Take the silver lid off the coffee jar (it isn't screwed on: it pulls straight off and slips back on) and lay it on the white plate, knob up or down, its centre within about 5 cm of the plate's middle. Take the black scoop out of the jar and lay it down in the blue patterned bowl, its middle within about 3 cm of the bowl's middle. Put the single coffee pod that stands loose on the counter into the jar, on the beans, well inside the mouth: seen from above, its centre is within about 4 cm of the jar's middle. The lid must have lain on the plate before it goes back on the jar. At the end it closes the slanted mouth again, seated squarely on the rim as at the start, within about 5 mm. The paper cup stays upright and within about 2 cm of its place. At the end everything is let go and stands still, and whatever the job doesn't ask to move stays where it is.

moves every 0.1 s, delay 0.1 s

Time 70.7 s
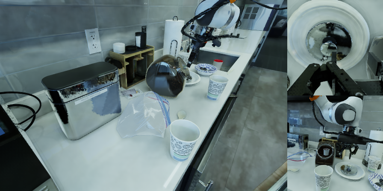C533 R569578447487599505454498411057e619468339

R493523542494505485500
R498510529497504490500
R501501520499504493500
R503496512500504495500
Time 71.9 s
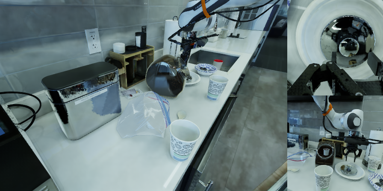C533 R568583458500600499450500413057e611482352

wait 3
R501505499
R501510499
R502518499
R502524500
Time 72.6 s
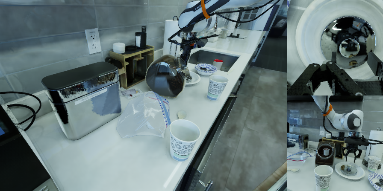C533 R568585458501600499450499413057e611483353

R501526501
R500526502
R499523502
R499519501
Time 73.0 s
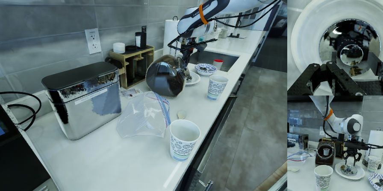C533 R569592457502600498450499414057e610485354

R499514501
R499509501
R499505500
R499503500502500502500
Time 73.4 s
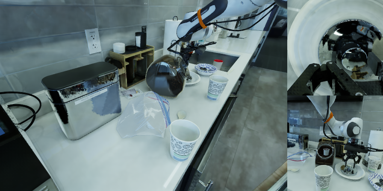C533 R569595458502600498450499414057e609487355

R499502500
R499502500
R498502500
R499502498
R499501497
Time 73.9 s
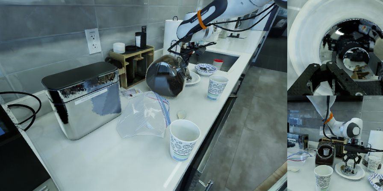C533 R568596458501600499450500414057e609487355

R499499497
R499497497
R500496498
R500496498
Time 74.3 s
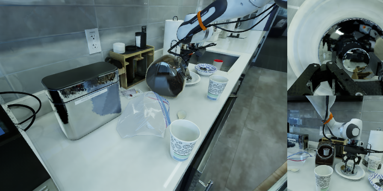C533 R568597458500600500449500414057e609486355

R500497498
R500499499
hold
hold
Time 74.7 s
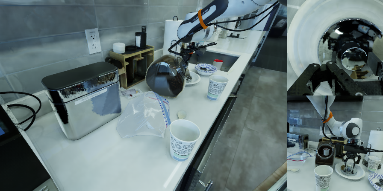C533 R568596458500600500450500414057e610486354

hold
hold
hold
R500501501500500500460
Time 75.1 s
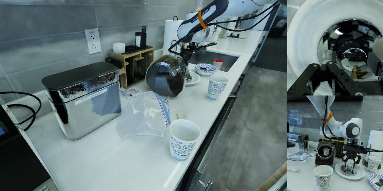C533 R568596458500600500450500414057e610486354

R500501501500500500460
R500501501500500500460
R500501500500500500460
R500501500500500500460
